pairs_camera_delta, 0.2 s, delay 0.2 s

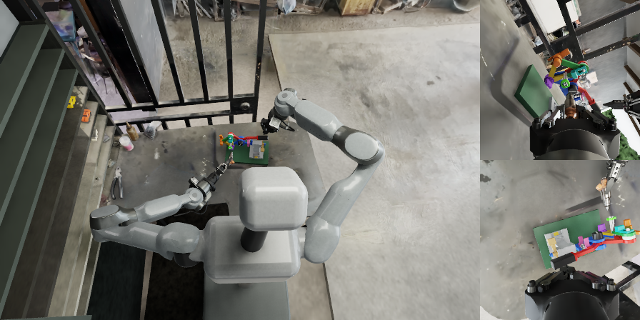R 121 -131 1316, -19 31 93, -92 -38 -6, 0. L -51 -2 1328, 55 -63 55, 37 -41 -84, 24. Camera 1283, 0 -49 -87

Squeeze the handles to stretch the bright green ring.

R: position x=-1 y=+2 z=+4 rotation rx=-0.1 ry=+0.2 rz=-0.7 | L: position x=+0 y=+0 z=+0 rotation rx=+0.1 ry=+0.0 rz=+0.0 grip=-24
